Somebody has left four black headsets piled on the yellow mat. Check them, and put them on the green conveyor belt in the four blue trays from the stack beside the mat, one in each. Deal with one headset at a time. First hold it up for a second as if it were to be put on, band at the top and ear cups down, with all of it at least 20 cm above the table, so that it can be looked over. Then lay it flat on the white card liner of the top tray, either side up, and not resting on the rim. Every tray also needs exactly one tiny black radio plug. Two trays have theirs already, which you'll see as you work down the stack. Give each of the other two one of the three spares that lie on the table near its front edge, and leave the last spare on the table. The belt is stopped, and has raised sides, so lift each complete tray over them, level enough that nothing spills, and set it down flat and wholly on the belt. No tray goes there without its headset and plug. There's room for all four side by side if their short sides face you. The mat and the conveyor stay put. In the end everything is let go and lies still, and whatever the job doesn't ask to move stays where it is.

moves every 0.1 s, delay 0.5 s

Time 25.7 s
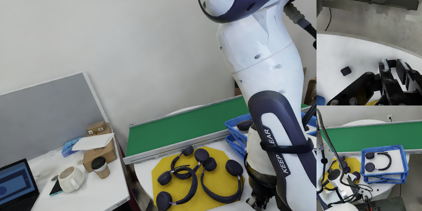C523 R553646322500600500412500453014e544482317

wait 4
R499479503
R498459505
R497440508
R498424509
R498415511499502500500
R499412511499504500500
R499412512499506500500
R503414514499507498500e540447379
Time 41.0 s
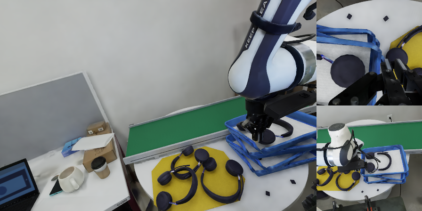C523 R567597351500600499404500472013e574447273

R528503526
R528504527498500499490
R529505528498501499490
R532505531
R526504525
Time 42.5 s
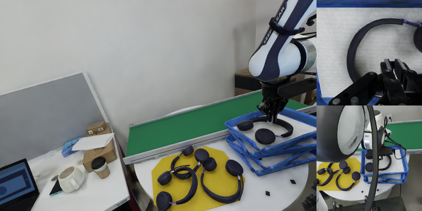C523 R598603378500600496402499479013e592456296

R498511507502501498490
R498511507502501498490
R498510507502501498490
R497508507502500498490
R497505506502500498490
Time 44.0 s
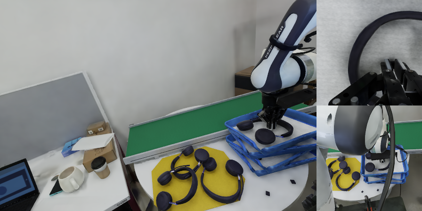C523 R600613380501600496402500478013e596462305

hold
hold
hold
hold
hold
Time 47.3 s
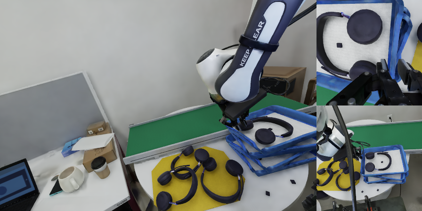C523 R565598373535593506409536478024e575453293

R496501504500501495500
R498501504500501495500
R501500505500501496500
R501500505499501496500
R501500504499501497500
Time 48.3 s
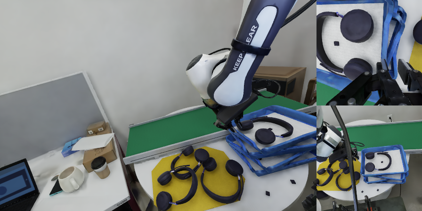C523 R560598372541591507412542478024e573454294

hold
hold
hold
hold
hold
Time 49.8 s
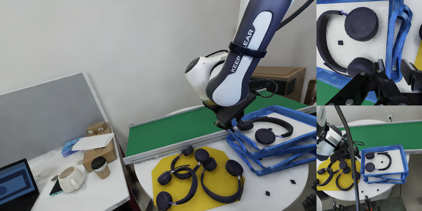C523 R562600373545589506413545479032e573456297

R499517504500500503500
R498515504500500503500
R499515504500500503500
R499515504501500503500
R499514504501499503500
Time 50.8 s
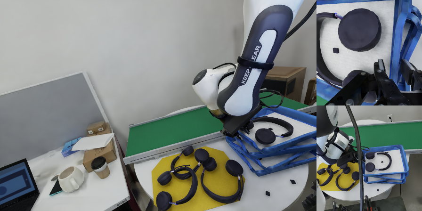C523 R568610373546588505414546479032e574460305

R495505501
R497504501
R498503500
hold
hold
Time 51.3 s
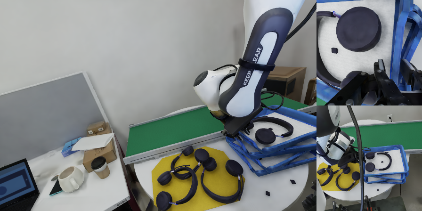C523 R568611374546589506414546479032e574461306

hold
hold
R500499499500500500469
R500499499500500500469
R500499499500500500471
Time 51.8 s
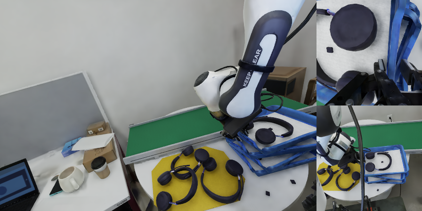C523 R567613374544590506413544479032e574462307

R500499499500500500482
R500499499500500500483
R500499499500500500483
hold
hold
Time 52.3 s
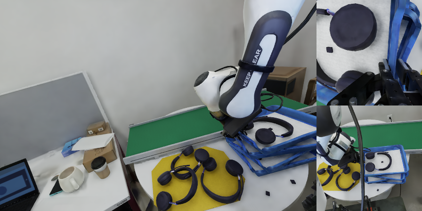C523 R567613374544590506413544479018e574462307

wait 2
R500484499502500499490
R500469500505500498490
R501455500505499497490
R502443499505499497490
R504450497504499496490
R507462495502498496490
R509475493500498495490
R509485493499498495490
R509489494499498495490
R508489496499498496490
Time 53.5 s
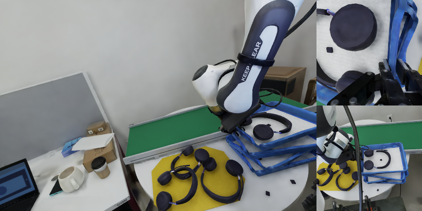C523 R565606376543590509412543482018e574459302

R506489498500499496490
R504490500
R503493500
R501497500
hold
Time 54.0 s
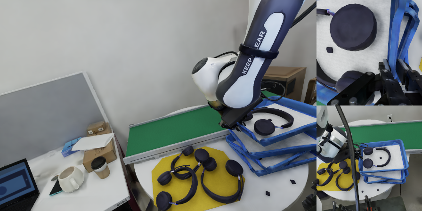C523 R565601375543590510412544482018e573455297

R500502500
R500503501
R500502501
R500502502
R500502502
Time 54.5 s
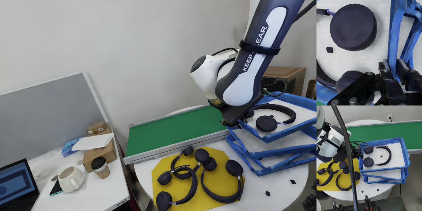C523 R567597374546588511414548481018e573454294

R499502502
R499502502
R500502502
R485502506499495501490
R471502511499489501490
R457501516499485502490
R462502515500487502490
R460503517500487502490
R459504519499485502490
R454504521499483503490
R462505518499487503490
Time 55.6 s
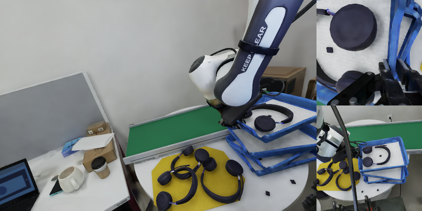C523 R564597374546588512415547477018e573454295

R460505519499486503490
R458505520499485502490
R452505522499483503490
R460505518500486503490
R458506518500486503490
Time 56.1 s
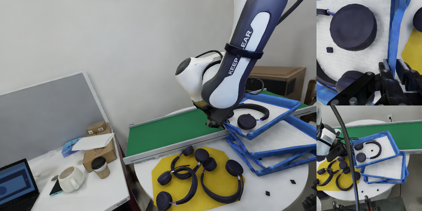C523 R550596379542589519420546462018e570456297

R457506519499485502490
R451505521499483502490
R460505518500486503490
R458506518500486502490
R456506518500485502490
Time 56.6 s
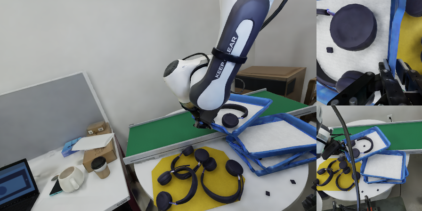C523 R536596383537589525427545449018e567458300

R450506520499482502490
R459506517500486503490
R457507518500486503490
R456507519500485503490
R450507521500482502490
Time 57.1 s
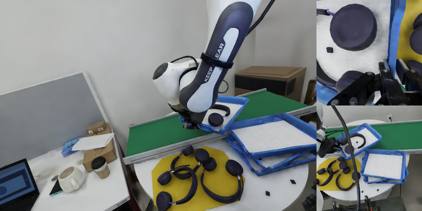C523 R523596388533590530436544437018e564461304

R445508522499481502490
R442510522499480502490
R443511522499481503490
R443513523500480503490
R444515523500480503490
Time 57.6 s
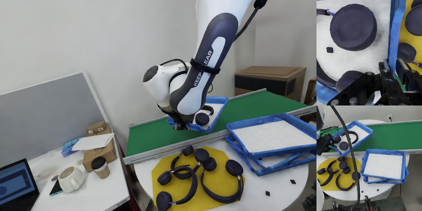C523 R510597392527590535449544426018e561465308

R445515523500480503490
R445517522500480503490
R444517523500480503490
R445517522500481503490
R444519522500481503490
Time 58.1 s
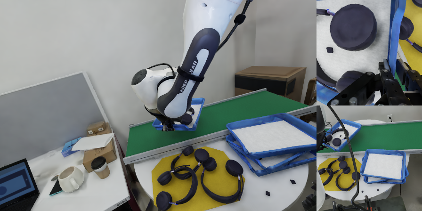C523 R493598397518590539467543416018e557471314

R444521523500480503490
R449520521500482504490
R452528520500484504490
R455534519500485504490
R464530516500489504490
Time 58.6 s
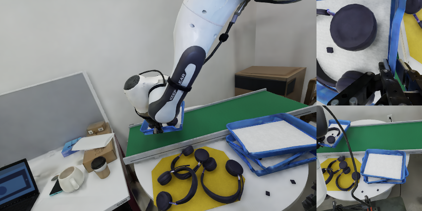C523 R476602403509591541487542410018e552480319

R470536514500491504490
R475538512501493504490
R479533511501494504490
R483533509502496504490
R485529509502497503490
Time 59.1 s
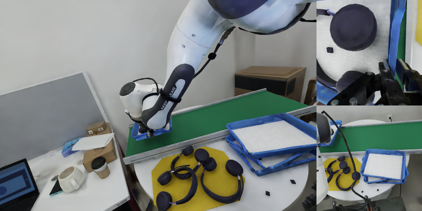C523 R463609407501591541505541409018e547491325

R487526508502498503490
R487522507502498504490
R488518507502498504490
R489515506502498504490
R490514506502499504490
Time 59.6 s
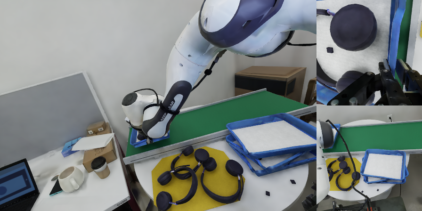C523 R459620409498592540510540409018e544501328

R489514506502499504490
R489514505502499504490
R489515504502499503490
R490514503502499503490
R490513502502499503490
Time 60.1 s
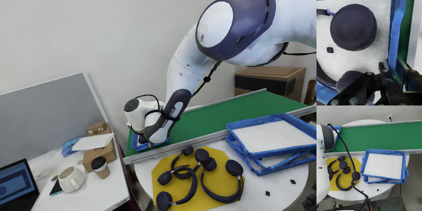C523 R458626409498592540511540409018e542506329

R491511502501499504490
R491510502501499504490
R491509502501500504490
R491509501501500504490
R493508501501500503490
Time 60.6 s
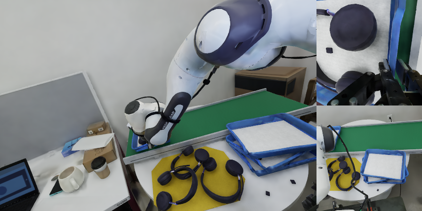C523 R458628410498591541511540409018e542508329

R495505501
R497502501
R498500500
hold
hold
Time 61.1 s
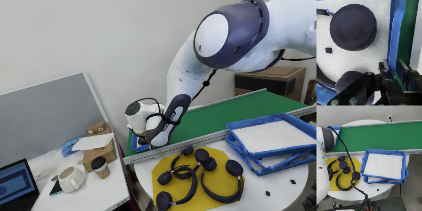C523 R456630410496591541511541410018e541510329

hold
hold
R500500499500500500514
R500500499500500500512
R500500499500500500512
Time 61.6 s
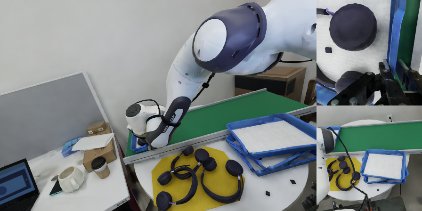C523 R455631411495591542511542410018e540511329

R502500499
R504486490
R505470483
R508455475499503499500
R513443468499506499500
R522448462498512498500
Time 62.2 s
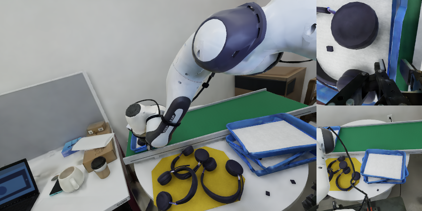C523 R455630411495591542510542410030e540510329

R531459457497518497500
R539475454496523496500
R541486453496527496500
R542492454496529496500
R542494456497530496500
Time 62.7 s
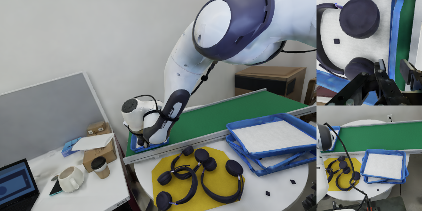C523 R452623409493590543508544410030e541505327

R542493458497530496500
R542492459497530496500
R542491459497530496500
R541490459498530496500
R541490458498530496500
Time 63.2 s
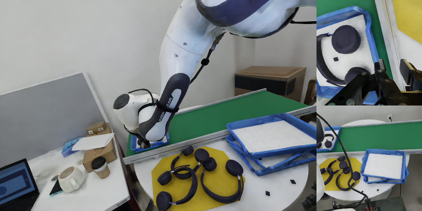C523 R459614396504591541480541411030e542490321

R541490457498529496500
R541491457497529497500
R541491457497529497500
R541491457497530497500
R541490457498530496500
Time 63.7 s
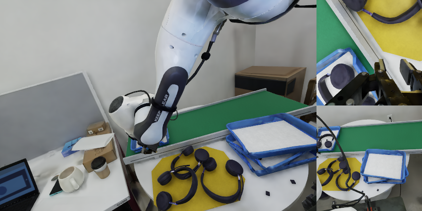C523 R469615385517592535448538423030e541484317

R540490456498529496500
R540490455498529496500
R540490455498529497500
R540490455497529497500
R533489464497520497500
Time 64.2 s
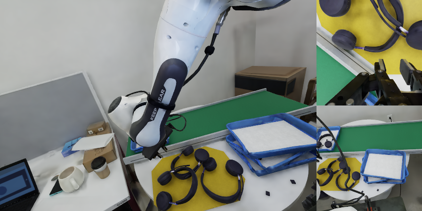C523 R477615373527593524423536447030e542479313

R532489466497519496500
R531489467498518497500
R531490467497518497500
R527491472497513497500
R525491475497511497500
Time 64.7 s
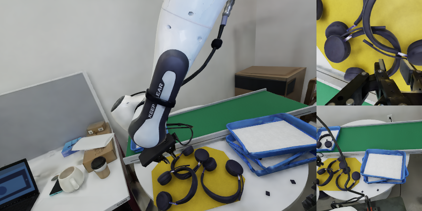C523 R486615362532594512409534477030e543475310

R523491476497509497500
R522492476497509497500
R522492476497509497500
R522492477497508498500
R521492477497508498500
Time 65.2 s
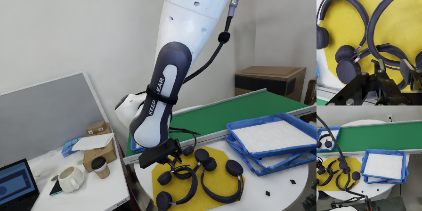C523 R491614356534594506406534497030e545472308

R521491478497508498500
R518492481497505498500
R516492483497503498500
R514493484497502498500
R513493485496501498500
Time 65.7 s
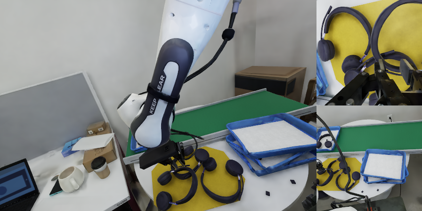C523 R494614352534594502406534507030e546470307

R513493485496501499500
R513493486496500498500
R512493488497500498500
R508494491498499499500
R505495494
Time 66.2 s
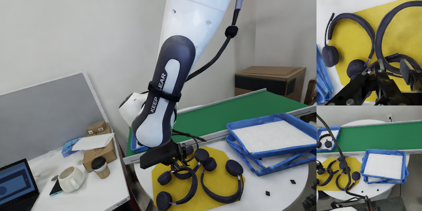C523 R495614351535594500407534512030e546469306

R502497497
hold
hold
R498502501
R498502501
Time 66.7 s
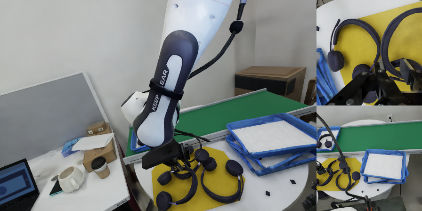C523 R498613348535593498407535513030e548468305

R498502501
R498502501
R498502501
R498502501
R498502501
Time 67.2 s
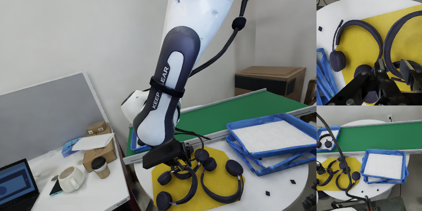C523 R499612347536593498407536511030e548467304

R498502501
R503516501499500500509
R507528500500501500509
R510537500500501500508
R508534503
R507532504
R505527505503501501500
R503524505504501502500
R502521505504501502500
R502519505504501502500
R502517504504501501500
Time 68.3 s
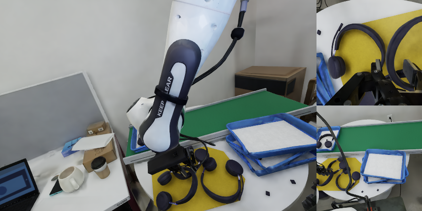C523 R502619345537593495408537511039e547470307

R501515504504501501500
R501515504504500501500
R500515504504500501500
R500513505504500501500
R499510505504501501500
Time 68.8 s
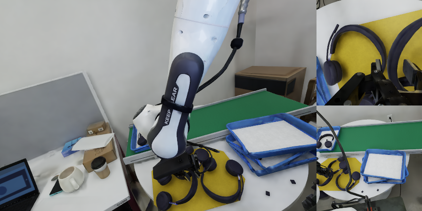C523 R504626345537593494408537511039e546474311

R498508505504501501500
R497506505504500501500
R496505505504500502500
R497505505504500502500
R498505504504500501500
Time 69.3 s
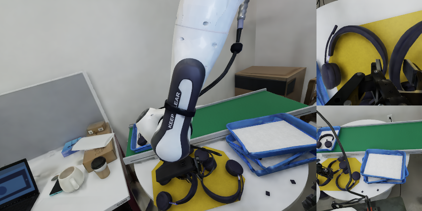C523 R506629345537593494408537511039e545475312

R500504502
R500502500
hold
hold
hold
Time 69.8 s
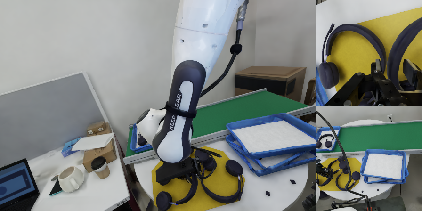C523 R505630346536593495408536512039e545476312

R501499499
R501499499
R501499499
R501499499
hold
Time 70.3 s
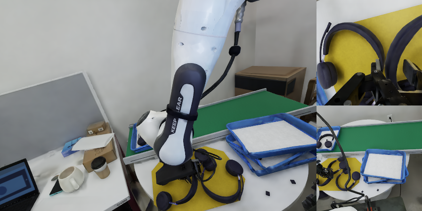C523 R505631346536593497408536513039e544476312

hold
hold
R501498500
R501498500500500500461
R501498500500500500461
R501498500500500500464
R501498500500500500474
R500498500500500500484
R500498500500500500484
R500498500500500500484
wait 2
